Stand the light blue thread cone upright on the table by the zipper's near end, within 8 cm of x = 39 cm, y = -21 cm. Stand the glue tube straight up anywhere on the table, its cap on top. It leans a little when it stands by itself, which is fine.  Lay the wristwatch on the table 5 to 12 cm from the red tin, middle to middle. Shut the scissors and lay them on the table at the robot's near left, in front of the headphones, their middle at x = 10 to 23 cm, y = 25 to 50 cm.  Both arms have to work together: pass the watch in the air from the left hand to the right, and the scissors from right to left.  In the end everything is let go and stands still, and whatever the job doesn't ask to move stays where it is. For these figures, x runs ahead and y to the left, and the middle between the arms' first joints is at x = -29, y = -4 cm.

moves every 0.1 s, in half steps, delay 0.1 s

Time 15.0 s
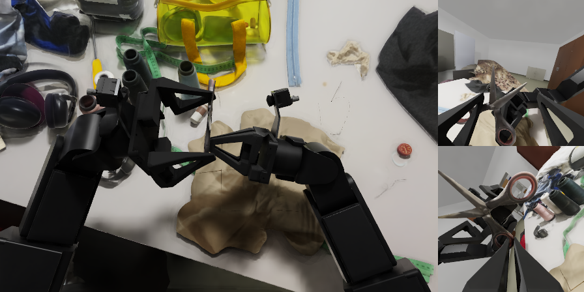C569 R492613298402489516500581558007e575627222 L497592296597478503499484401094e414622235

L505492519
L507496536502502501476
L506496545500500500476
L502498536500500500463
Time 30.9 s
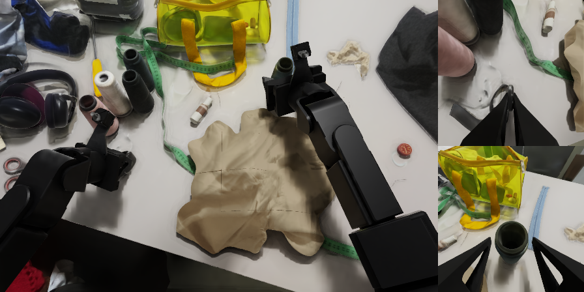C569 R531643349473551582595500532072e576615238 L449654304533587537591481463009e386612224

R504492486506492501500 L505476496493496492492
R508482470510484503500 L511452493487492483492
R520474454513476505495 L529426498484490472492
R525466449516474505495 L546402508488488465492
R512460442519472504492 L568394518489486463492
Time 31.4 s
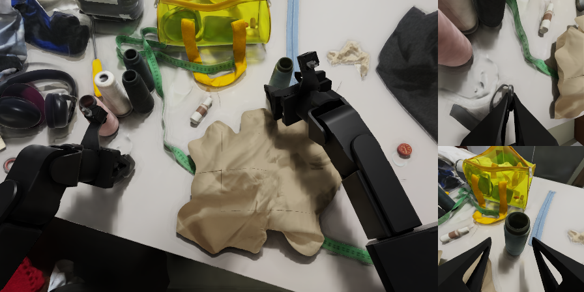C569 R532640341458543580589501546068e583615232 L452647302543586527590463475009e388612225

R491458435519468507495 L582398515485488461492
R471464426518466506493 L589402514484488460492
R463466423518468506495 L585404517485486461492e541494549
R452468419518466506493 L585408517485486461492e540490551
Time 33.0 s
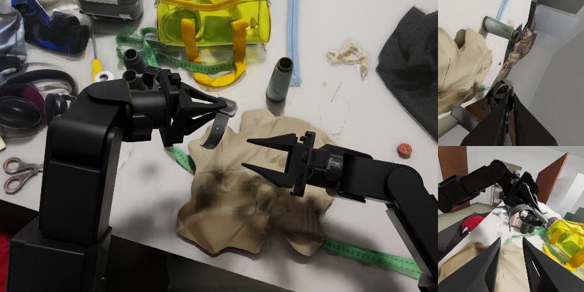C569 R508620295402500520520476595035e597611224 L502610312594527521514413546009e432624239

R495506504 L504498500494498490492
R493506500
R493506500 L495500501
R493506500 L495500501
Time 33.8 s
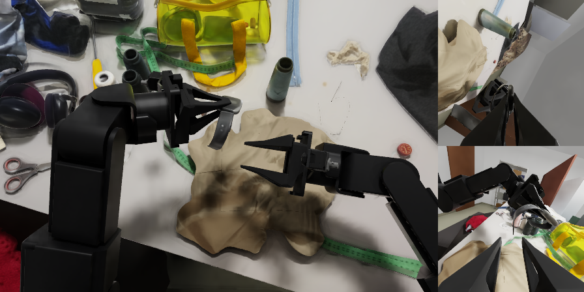C569 R507621296402500519518475595035e597610226 L502609312594524522511413548009e435625238

hold
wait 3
R490498501
R479498504
R469494505500498504500
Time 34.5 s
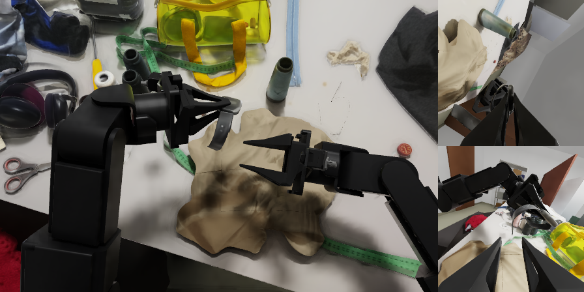C569 R505621296402500519518475595035e595611227 L502610312595524522511413548009e435625238

R466494506
R470498508499500502494
R473498507499500502494
R476498505500500504495
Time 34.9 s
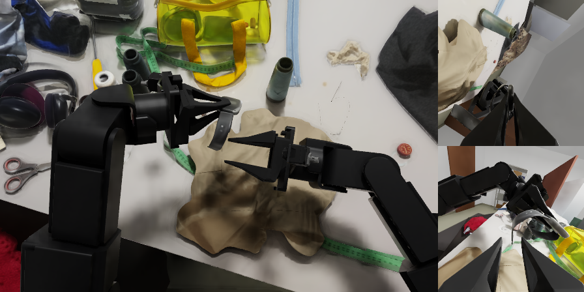C569 R499620297402499518518476595030e592612229 L502610312595524522511413548009e435625238

R480498507
R489500503499500502493
R497500501500500500494
hold
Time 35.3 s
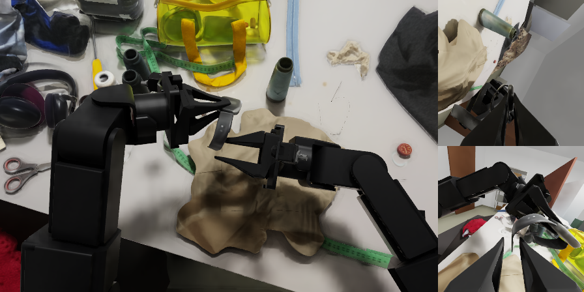C569 R496620298402497518518476595023e589613230 L502610312595524522511413548009e435625238

hold
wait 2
R502500501500502500495
R502500501500502500495
hold
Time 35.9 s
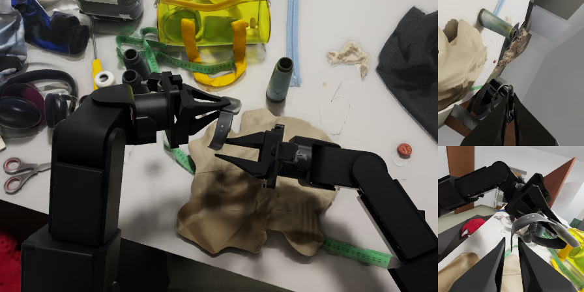C569 R496620298402497519519476595018e589613230 L502610312595524522511413548009e435625238

hold
hold
hold
R502500501500500500482
R500500500500500500482
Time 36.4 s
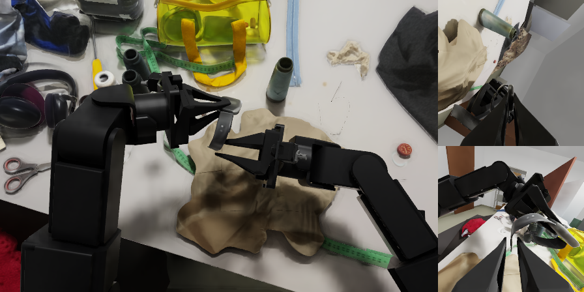C569 R496620298402497519519476595007e589613230 L502610312595524522511413548009e435625238

R502498501500500500493
hold
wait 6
L503500499500500500522
L503500499500500500522
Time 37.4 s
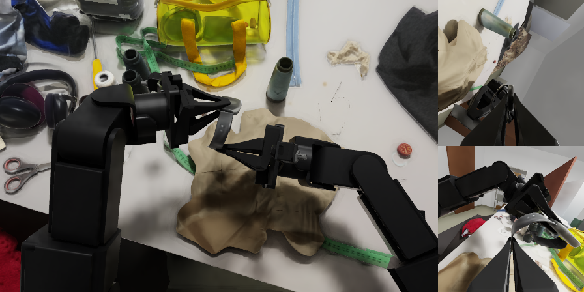C569 R496620298402498519519476595002e589613230 L502610312595524522511413548019e435625238

L501500498500500500519
hold
hold
hold
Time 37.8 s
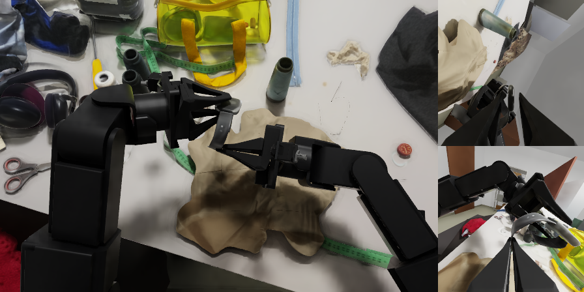C569 R496620298402498519519476595002e591612230 L502610312595524522511413548029e435625238

hold
R527504497494504487498 L502500501507504508500
R551508495490508473498 L502502501512508516500
R582504494490510464498 L497502501520512525500
R591504495490510462498 L483500509523512532500
R593506498489510459498 L479498513527512534500
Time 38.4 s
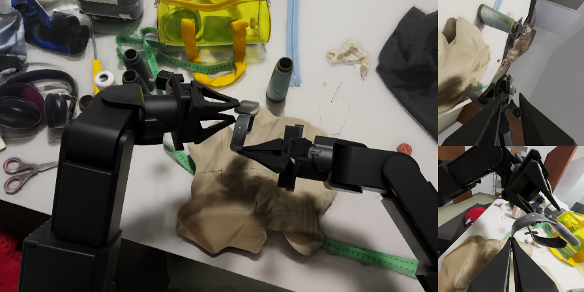C569 R511625298406525525520482596002e599607227 L504611310593533516524411539029e432623241

R593506503488510456498 L484500512527514534500
R593504507489510455498 L483512513525516533500
R590510504488510454498 L477518519526516536500
R590518501485510454498 L468534528525512537500
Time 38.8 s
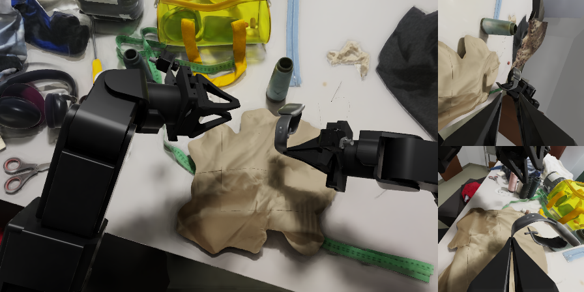C569 R531629299422557528524486596002e610596224 L504612311587548513545413519029e425616246

R591516502485510454498 L465544533524512535500
R591516506485510454498 L461554535522512534505
R593518507485510454498 L457558538521512535505
R590530508485512454498 L455554539521512535500
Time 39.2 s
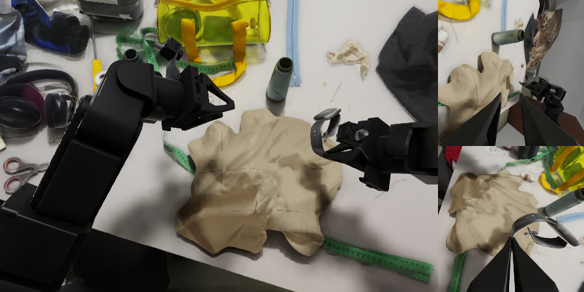C569 R550633298448582524526488596002e615587224 L501620316577562513563422498033e420610250

R591540506483514453498e501482510 L455554539521512535500
R580550502483514453498e495494513 L454554540521510535500
R568554502484514456498 L454554540521510535500e475460523
R556556502484512456498 L454552540522512534500e479460520
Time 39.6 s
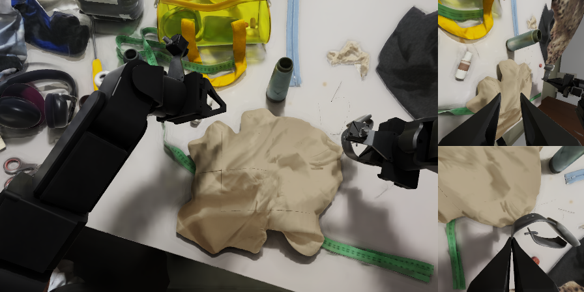C569 R568642298482597517532489594002e615584226 L497630321565574516576438479034e417605254

R546554504483512458498 L448550542523512536500
R532550505486508464498 L449552540523510536500
R525544505489506471498 L452552539524510535500
R520538505494504483498 L453546538522512534505
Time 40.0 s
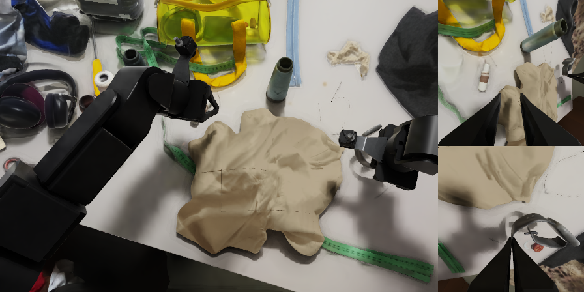C569 R578653298510599507536489593002e612584231 L492641327549584524583463459034e417600257

R515536506496502491498e489494519 L450542538522512534505
R512530503e494490515 L451536537522510534500
R512526503 L454532531522510534500
R513522501 L459526527521512531500
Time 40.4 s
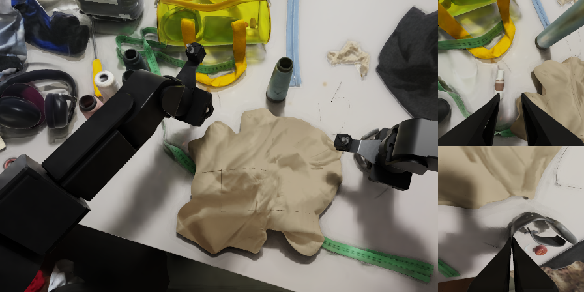C569 R579656299511599507535489593002e610584233 L489648331535588533584487447038e418597259

R514520499498504496498 L463520525520510530500
R513518498498504496498 L465508521512504519500
R513518498498504496498 L473500515507500508500
R513518498498504496520 L476496514504498505500
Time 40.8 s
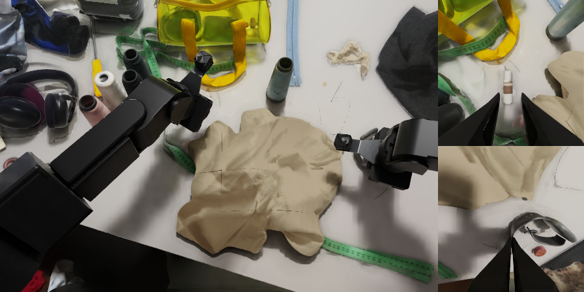C569 R579656299511599508535489593002e610584233 L487650332529588537582497443038e418596260

R513518498498504496520 L474496513501498505500
R509516496496504495516 L474496513501498505500
R499510497 L473496515503498506500
R495508497 L477496512
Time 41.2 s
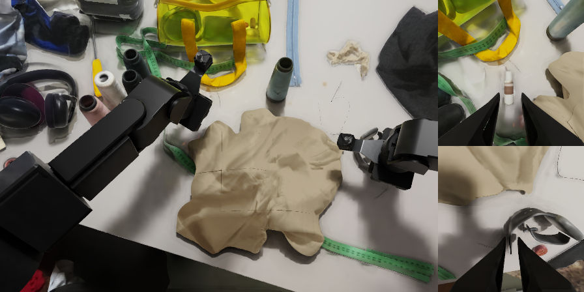C569 R581658299513599506537489592021e610584233 L485650334528588538582499443038e418595260

R495504497 L484498507
R499504497 L495500501
R498502499
hold
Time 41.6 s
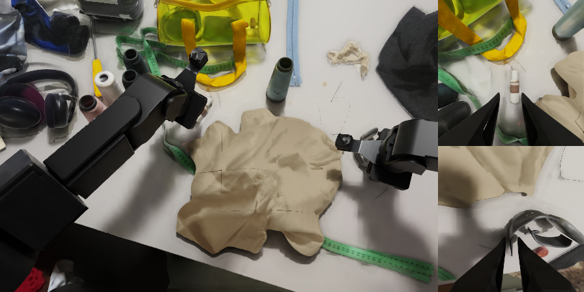C569 R580659299513599506537489592021e610584234 L484650334527588539582500443038e417595260

hold
hold
hold
R499476497 L505508503
R497452498 L510518506501498498500
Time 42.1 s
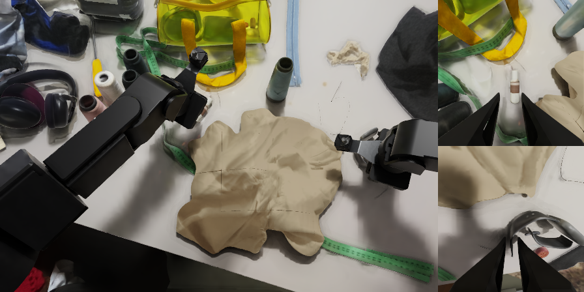C569 R581658298515599505537490592021e610584233 L484650334526588539582501443038e418595261

R489422503502498504510 L516526509
R495400509505498503510 L527532506
R499388518511500502525e526432499 L541530501
R499390518510500503521e525426501 L542528499497502498500
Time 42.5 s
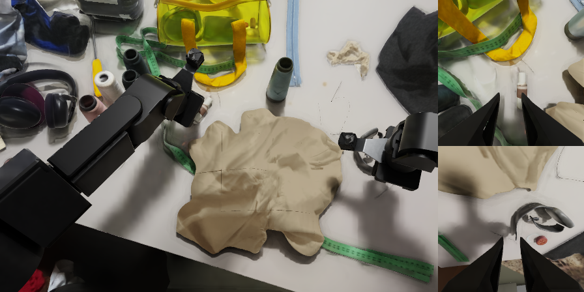C569 R579646297513599503539492592037e612579233 L484654337525588540584501445038e420595261

R502430508505496499513 L535526499
R501470505 L527532497
R498492499e503478502 L521528491
R498492499e503478502 L517526487
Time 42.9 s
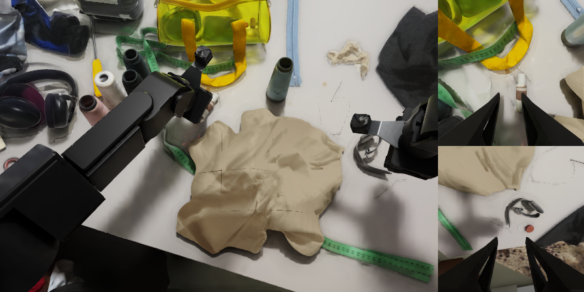C569 R579639297514599504538491592049e615572233 L487654340526587542584501445038e424594263

R502484501 L514526483
R501480505 L514526483
R500486504 L514526483
R499488506 L514526483495500501493
